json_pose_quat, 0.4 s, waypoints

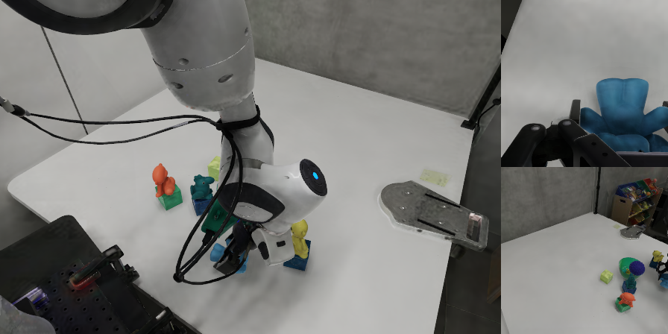R 404 -47 58, -25 44 -86, 90 44 -4, 72. Camera 146 -377 718, 53 51 -68, 69 -72 1
{"arm": {"position": [0.404, -0.047, 0.058], "rotation": [0.230, -0.515, -0.817, -0.122], "gripper": 0.072}}

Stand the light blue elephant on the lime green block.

{"arm": {"position": [0.475, 0.047, 0.183], "rotation": [0.023, -0.575, -0.815, 0.066], "gripper": 0.032}}
